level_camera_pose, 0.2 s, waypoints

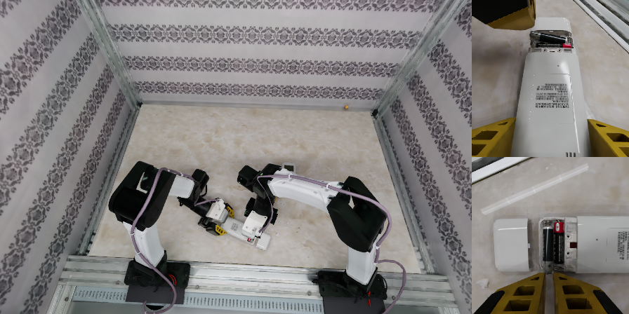R 67 827 245, -14 93 -34, -91 1 42, 6. L -36 860 262, 76 53 -37, -43 0 -90, 53. Camera 872, -1 85 53, 100 1 0
R517707311486593466409501542006 L491715316576553463457500410053

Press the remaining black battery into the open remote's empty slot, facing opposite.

R517708311486593466409502542006 L490716317575556464457499410038
